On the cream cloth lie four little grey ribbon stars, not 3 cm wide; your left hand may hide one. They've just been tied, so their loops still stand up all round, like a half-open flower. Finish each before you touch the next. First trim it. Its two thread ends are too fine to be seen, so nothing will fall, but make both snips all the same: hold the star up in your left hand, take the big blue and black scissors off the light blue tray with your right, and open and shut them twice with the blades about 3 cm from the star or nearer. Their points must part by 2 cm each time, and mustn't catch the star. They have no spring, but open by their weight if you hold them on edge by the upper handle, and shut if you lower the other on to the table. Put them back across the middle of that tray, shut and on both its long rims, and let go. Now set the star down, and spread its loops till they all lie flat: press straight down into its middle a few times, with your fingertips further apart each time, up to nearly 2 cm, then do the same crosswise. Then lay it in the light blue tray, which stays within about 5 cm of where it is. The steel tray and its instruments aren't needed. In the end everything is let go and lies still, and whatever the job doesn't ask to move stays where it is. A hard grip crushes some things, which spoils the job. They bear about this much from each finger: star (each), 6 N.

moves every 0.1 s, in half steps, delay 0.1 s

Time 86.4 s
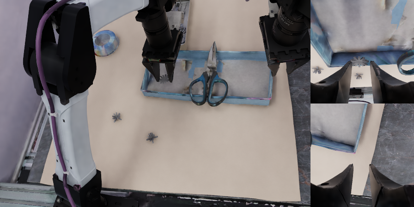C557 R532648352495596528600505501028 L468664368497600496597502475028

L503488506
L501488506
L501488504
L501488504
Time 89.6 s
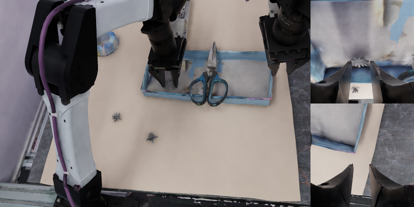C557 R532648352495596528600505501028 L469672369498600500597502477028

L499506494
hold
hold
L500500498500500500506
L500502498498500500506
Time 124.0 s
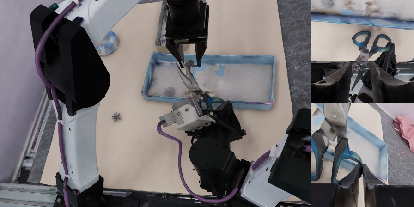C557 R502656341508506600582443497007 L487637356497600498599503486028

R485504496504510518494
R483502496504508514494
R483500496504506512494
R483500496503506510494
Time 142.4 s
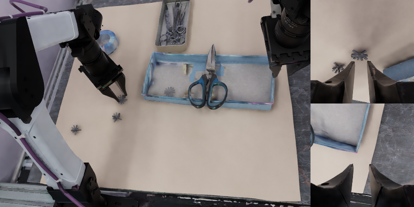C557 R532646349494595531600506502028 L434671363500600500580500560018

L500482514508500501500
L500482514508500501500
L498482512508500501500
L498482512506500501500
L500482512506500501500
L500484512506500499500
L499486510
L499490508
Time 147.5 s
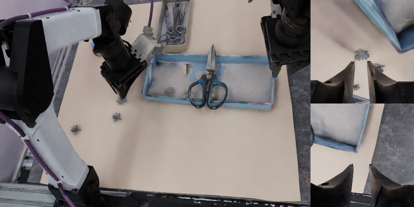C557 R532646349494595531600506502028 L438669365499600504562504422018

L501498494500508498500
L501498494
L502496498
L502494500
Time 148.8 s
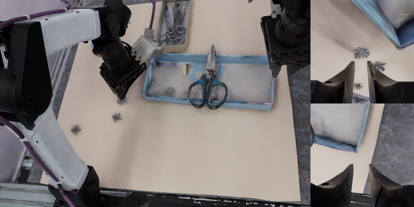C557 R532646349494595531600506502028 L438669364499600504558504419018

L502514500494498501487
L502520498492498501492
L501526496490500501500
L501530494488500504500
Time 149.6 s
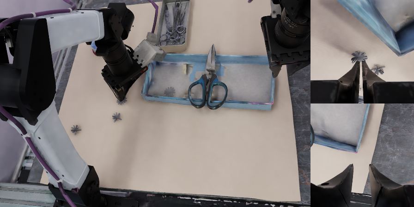C557 R532646349494595531600506502028 L438671363499600501558501418002

L500518498494498501500
L500518498494498501500
L500516500
L500514500
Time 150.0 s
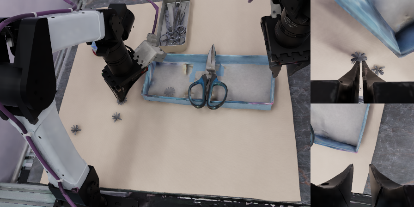C557 R532646349494595531600506502028 L438672363498600500558501418002

L500512500
L500508502
L500508502
L500508502
L500506502
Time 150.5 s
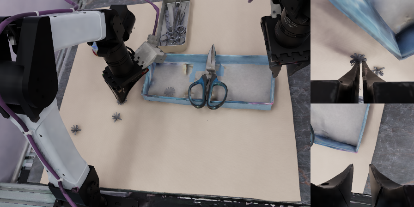C557 R532646349494595531600506502028 L437673362498600498558500418002

L500506502
L502506502
L504478512510500497500
L507448523521500493500
L508428527529498492500
L508410533537498491500
L507428525529500492500
L502458516518500496500
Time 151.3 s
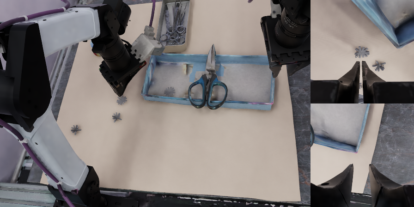C557 R532646349494595531600506502028 L438666365501600508558506419002

L498506500498500500506
L497536492486500504506
L496550486480500505506
L496552484480500505500
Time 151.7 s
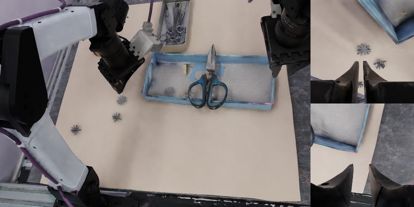C557 R532646349494595531600506502028 L438666365500600507558506419006

L497536490486500504500
L499524494492500503500
L500512498
L498506500
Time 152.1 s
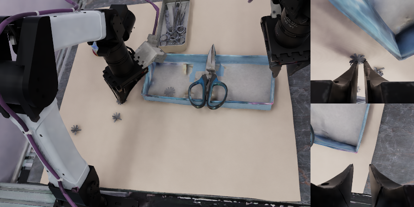C557 R532646349494595531600506502028 L438673362498600498558500419007

L498504502
L498504502
L498504502
L498506500
L498504502
L498504502
L498504502
L502472514512500496500
L505440524526500495500
L506426528529500492500
L508416529533500492500
L502462512516500496511
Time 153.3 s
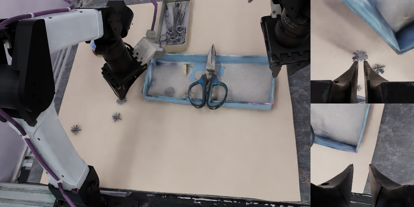C557 R532646349494595531600506502028 L438669364500600504558504419007

L499514496494500503511
L497528490488500504508
L497522492490500503500
hold
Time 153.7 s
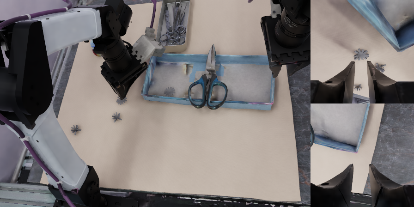C557 R532646349494595531600506502028 L438669364500600504558504419018

L499486504
L499486504
L499486504
L501486504
L501486504
L501488504
L501488504
L500492502
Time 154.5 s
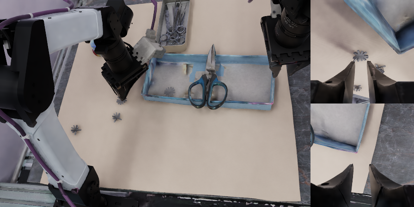C557 R532646349494595531600506502028 L438670364499600503558503419018

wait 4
L498508498498500500500
L495514495496500501500
L495520493492500503500
L496526488490500503500
L496530486488500504500
L496532486486500504500
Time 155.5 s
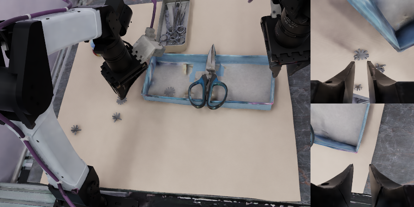C557 R532646349494595531600506502028 L438669364500600504558504419018

L494534485486500504500
L496532486488500504500
L497526490490500503500
L497522490492500503500
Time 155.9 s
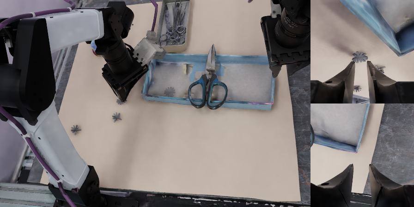C557 R532646349494595531600506502028 L438671364499600502558502419018

L497522490492500503500
L497520490492500503500
L495520491492500503500
L497520490492500503500
L497516490494500501500
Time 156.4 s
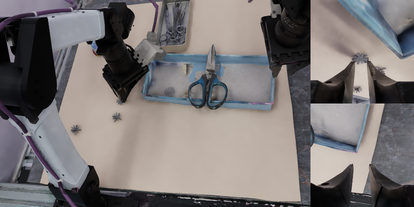C557 R532646349494595531600506501028 L438672363498600501558502419018

L499508494
L499508494
L499508494
L502478504508500497500
L504450514519500493500
L507430519527500492500
L507412523533500490500
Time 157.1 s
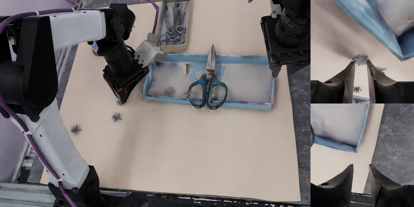C557 R532646349494595531600506501028 L438672364498600501558502419018

L505424520529476490521
L499450510517454490521
L494488501502418488515
L486508500496390486500
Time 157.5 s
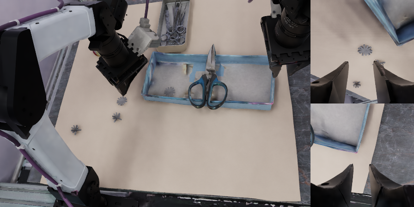C557 R532646349494595531600506501028 L439663366501599512567508426038

L486520500493386489500
L492524501491392489500
L501510508497426492500
L506494515503454496500
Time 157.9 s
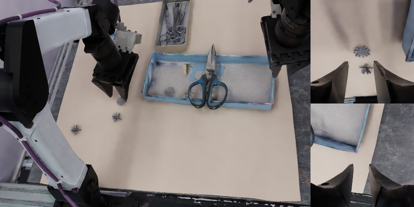C557 R532646349494595531600506501028 L435669363498600504594503467038

L507482521509476495500
L507478523510488497500
L505480520510494497500
L503480520510496497500
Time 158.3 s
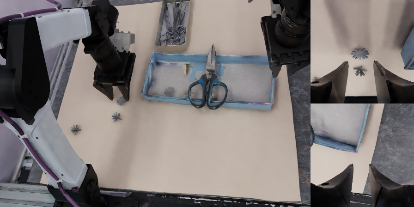C557 R532646349494595531600506501028 L436670363498600503598502480038

L502484516508498497500
L502486512506500497500
L501488510
L501490506
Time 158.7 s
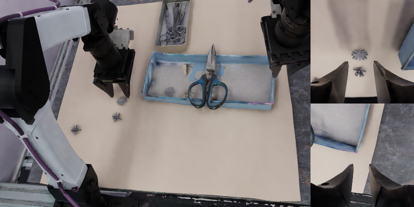C557 R532646349494595531600506501028 L436669365499600505598502481038

L498492502
L498494500
L498494500
hold
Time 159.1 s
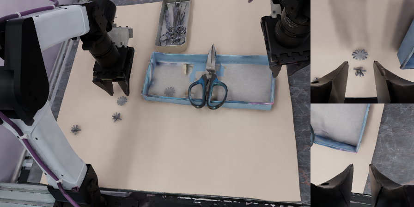C557 R532646349494595531600506501028 L436668366500600507598501482038

hold
hold
hold
hold
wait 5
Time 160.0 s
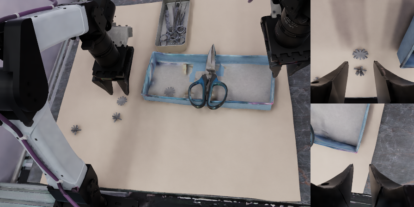C557 R532646349494595531600506501028 L436667366500600507598502481038

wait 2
L501512494496498501500
L501520492492498501500
L500530488488498504500
L500538484484498504500
L500542482484498504500
L498540484484498504500
L498532486488498504500
L498528488488498504500
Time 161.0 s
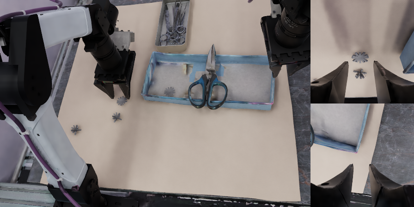C557 R532646349494595531600506501028 L436671365499600503598501481038

L500524488490498501500
L501520490492498501500
L501518492494498501500
L501516492494498503500
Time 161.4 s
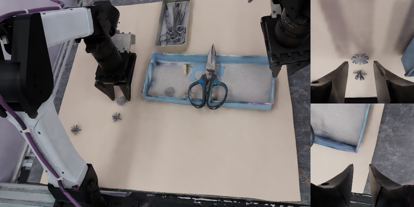C557 R532646349494595531600506501028 L436672364499600501598501481038

L501516492494498503500
L501516492494498501500
L499512494
L499506496
hold
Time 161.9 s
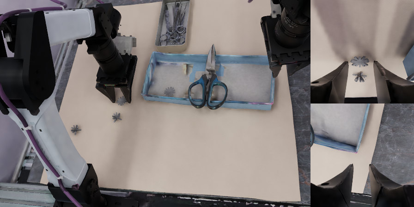C557 R532646349494595531600506501028 L436674363498600498598501481039

hold
hold
L500500498500500500487
L500500498500500500487
L500500498500500500490
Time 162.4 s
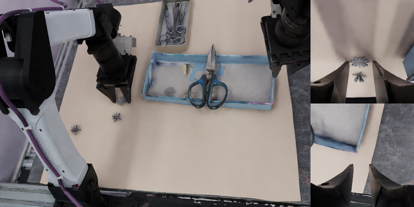C557 R532646349494595531600506501028 L436674363498600498598501482036

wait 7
L502462500
L504424501
L536386511
L568350529504502499500
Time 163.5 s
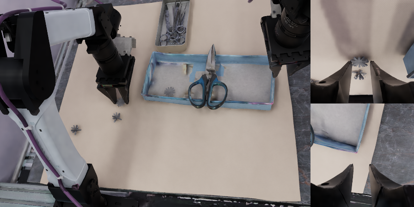C557 R532646349494595531600506501028 L435673362498600496598501482028

L615370544508506499500
L644408536502506500500
L631478517494502503500
L608532510487498506500
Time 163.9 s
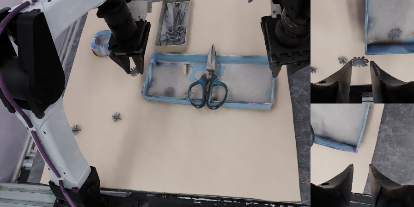C557 R532646349494595531600506501028 L454654371500600504597501476028

L559554502487494506500
L527546507494492503500
L510518515502492500500
L508502517506496499500
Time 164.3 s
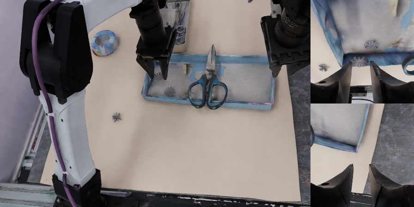C557 R532646349494595531600506501028 L464662370497600496597502476028

L506500513
L503500510
L503498510
L501500510
L503498510
L503498510
L503498510
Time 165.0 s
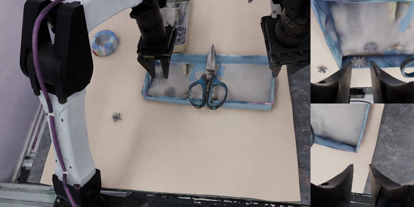C557 R532646349494595531600506501028 L465663370497600497597502477028

L503496508
L503494508
L502496504
L500496502
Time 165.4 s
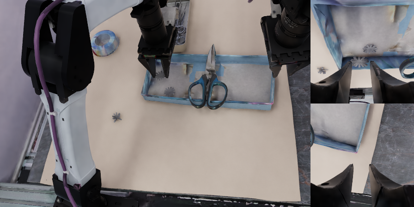C557 R532646349494595531600506501028 L465663371497600497597502477028

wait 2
L498512500
L498524502
L498542500
L496556497
